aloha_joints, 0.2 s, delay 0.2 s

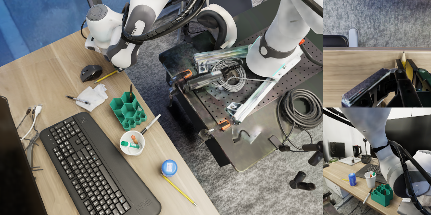R joints -21 49 -9 -106 11 154 -41, 533 -314 13, -1 -2 -100, -8 100 -2, 13. Camera 607 241 863, -17 -32 -93, -88 48 0
[-0.367, 0.848, -0.159, -1.851, 0.187, 2.691, -0.723, 0.15]

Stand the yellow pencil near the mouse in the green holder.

[-0.279, 0.783, -0.224, -1.860, 0.128, 2.586, -0.689, 0.00]
